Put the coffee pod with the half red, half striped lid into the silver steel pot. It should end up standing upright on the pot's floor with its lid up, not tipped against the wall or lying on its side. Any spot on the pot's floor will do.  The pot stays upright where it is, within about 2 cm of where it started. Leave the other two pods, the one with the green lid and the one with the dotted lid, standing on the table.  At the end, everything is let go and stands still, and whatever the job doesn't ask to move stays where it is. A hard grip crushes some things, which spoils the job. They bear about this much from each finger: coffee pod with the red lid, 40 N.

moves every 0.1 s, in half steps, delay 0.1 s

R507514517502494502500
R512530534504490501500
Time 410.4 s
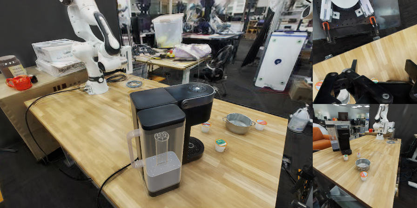C530 R608540343500595470414485451088e680450271

R524554565507480503500
R534574587509474505500
R544594612511466504500
R549606625513460504500
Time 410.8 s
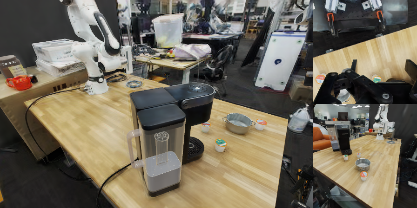C530 R611546351501597474419485444088e678448275

R552614635515456503500
R553618637515456503500
R553620637515454503500
R551622637515454503500
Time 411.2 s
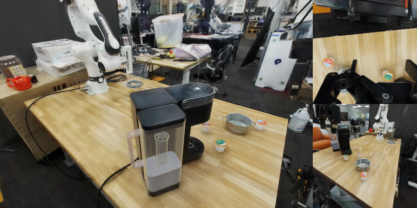C530 R618562369502598482432488428088e670445287

R550624635515454503500
R549624638515454503500
R549626638515454503500
R544626634515456503500
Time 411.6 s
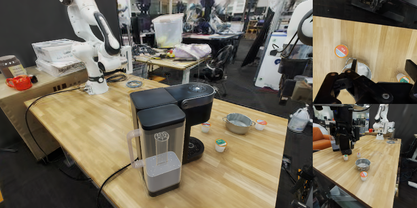C530 R625580387502600491449493414088e660445303

R535620618513462504500
R531610604511466502500
R521590582508472501500
R514572567508476501500
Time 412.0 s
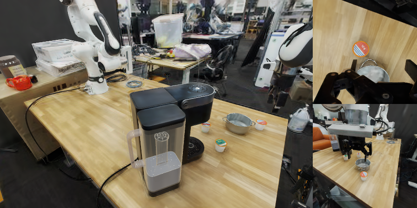C530 R631597401501600497466497406088e649450321

R502544546506484501500
R495522531505490503500
R494504521503494504500
R493496517503496504500
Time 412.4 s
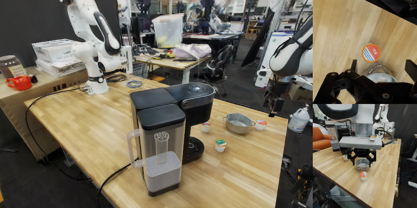C530 R633605406502600499473499404088e643455329

R495494515
R494494513
R495496509
R497498507
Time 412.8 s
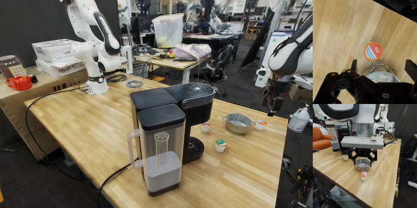C530 R633605408501600499474500404088e643455329

hold
hold
hold
hold
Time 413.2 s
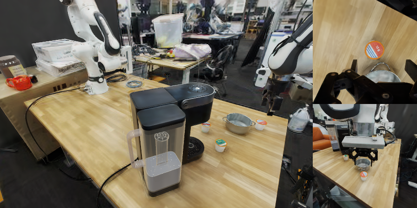C530 R632604408500600500474500403088e644455330

R502516502
R503532504
R505556505
R505574507
R506582509
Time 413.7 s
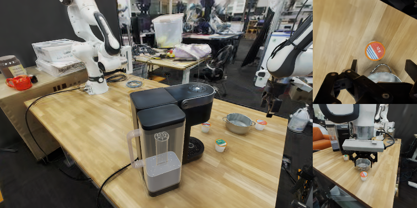C530 R632608409500600500474500403088e642457332

R504586509
R502576510
R502566510
R499548508
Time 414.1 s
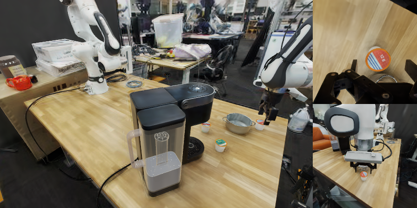C530 R633620409500600500474500403088e640463340

R499534508
R499518506
R499508506
R499502504
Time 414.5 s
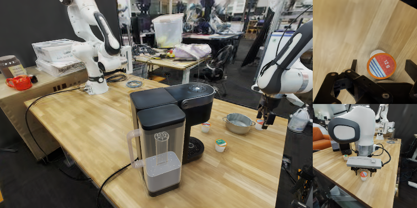C530 R633625409501600500474500403088e638467344

hold
R498498502500500500460
R500498502500500500460
R500500500500500500460
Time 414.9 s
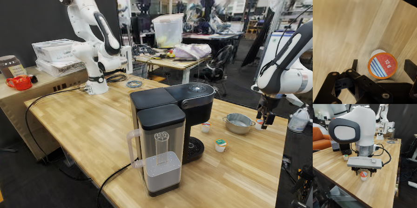C530 R633625410500600500474500403081e638467345

R500500500500500500460
R500500500500500500463
R500500500500500500472
R500500500500500500479
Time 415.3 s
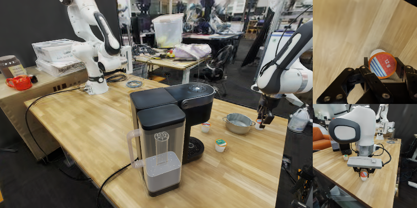C530 R633625410500600500474500403051e638467345

R502500500500500500479
R502500498500500500479
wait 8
R502480498
R502460498
R500424498
R499390496
R478360492
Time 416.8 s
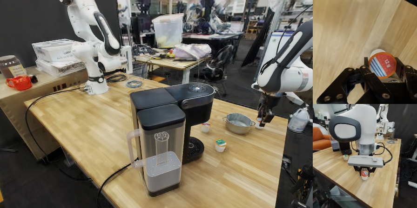C530 R633622411500600501474501403050e639465343

R457342487
R410382485
R373430484
R369480485497504496490
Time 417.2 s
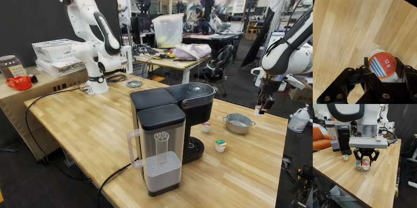C530 R626604413499600501476501403050e641457333

R377514493495504495490
R409528502495504495490
R435534511497506494490
R464526513497506494490
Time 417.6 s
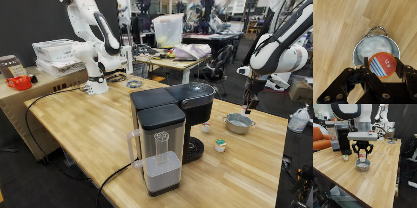C530 R608604411498600501477500403050e637458331

R480516512497506494490
R487506508499506496490
R489498506499506496490
R491496504499506496490
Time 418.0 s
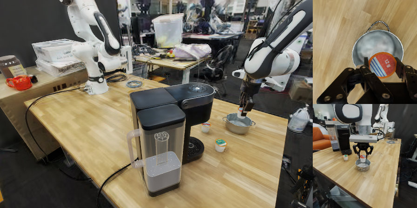C530 R606607412499600500476500403050e634460333

R491496504499506496490
R492496501
hold
R504500501
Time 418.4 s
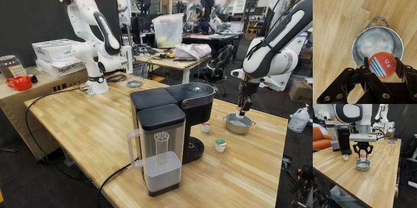C530 R604607412499600500474500403050e633460333

R507500503
R506502501
hold
hold
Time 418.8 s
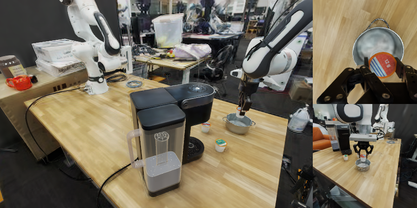C530 R605607412501600500473500404050e633461333

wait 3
R500514498
R500528498
R500548498
R496566501
R493572505
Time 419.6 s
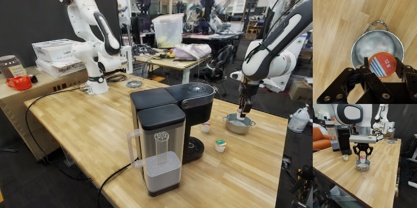C530 R606610411502600499474499403050e631462335

R491574506
R492564510501500506490
R492554512501500508490
R492538512503500508490
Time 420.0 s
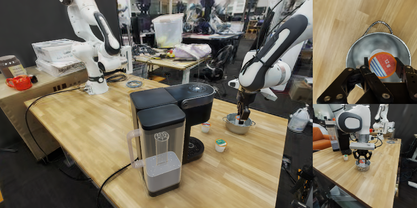C530 R605620411503600499474500404050e628467339

R494526511503498508490
R494514509503498508490
R493508507501498508490
R493504507501498508490
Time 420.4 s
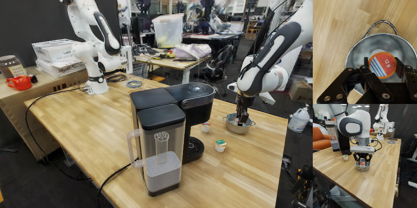C530 R605624411503600499473500404050e627470342

R493502507501498508490
R493502505501498508490
R495502505501498506490
R497502505
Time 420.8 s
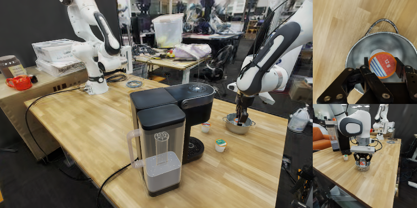C530 R605624412502600499473500404050e627470342

R499502504
hold
hold
R498500500500500500514
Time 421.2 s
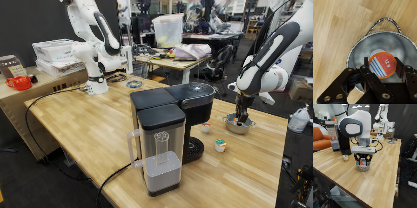C530 R605624412500600499474500404050e628470343

R500500498500500500514
R500498500500500500514
R500498500500500500508
R500490500
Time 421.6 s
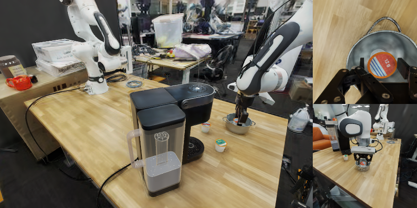C530 R604624412500600500474500403064e628470343

R500480498
R502460498
R501440496
R503410493
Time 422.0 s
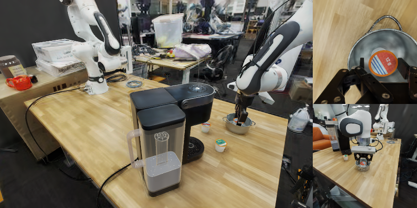C530 R604622413499600501474500403064e629469342

R508386488
R511384484
R514390477
R515422471
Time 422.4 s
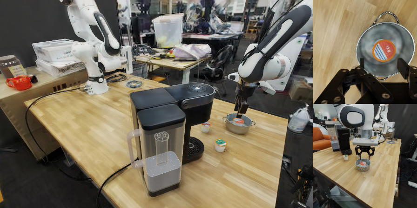C530 R603609416498600501475500403064e632463337

R515454469497504494500
R515476469497504494500
R515490471497504492500
R516492475497504492500
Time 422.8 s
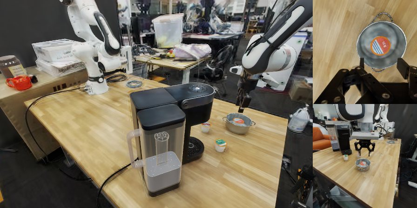C530 R603604415497600501475500403064e634460333

R514490477499504494500
R511488482
R508488486
R505490491
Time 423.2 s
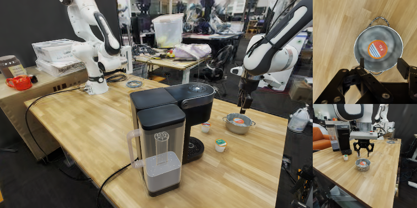C530 R604604413500600500474500403064e634459332

R502494498
hold
hold
R498504502
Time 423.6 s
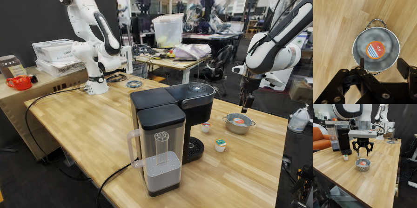C530 R605602412500600500474500404064e635458331

R498504502
R498504502
R498504502
R498504502
R498504502
R498504502
R498504502
R498504502
R498504502
R498504502
R499502504
R499502504
R497500505
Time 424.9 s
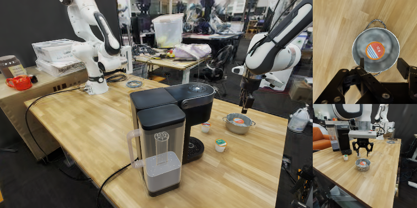C530 R605603411500600500474500404064e635458331

R497500505
R497500505
R499500504
hold
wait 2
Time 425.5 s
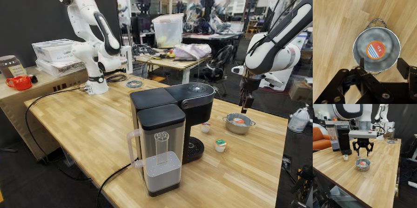C530 R605603412500600500474500404064e635458331

hold
hold
hold
hold
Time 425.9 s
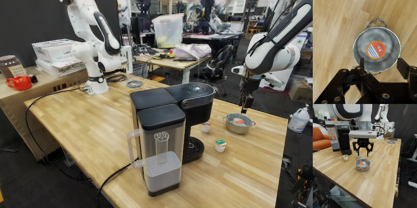C530 R605603412500600500474500404064e635458331

hold
hold
hold
hold
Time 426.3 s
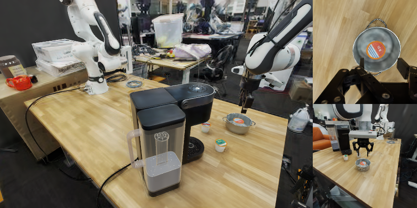C530 R605603412500600500474500404064e635458331

done
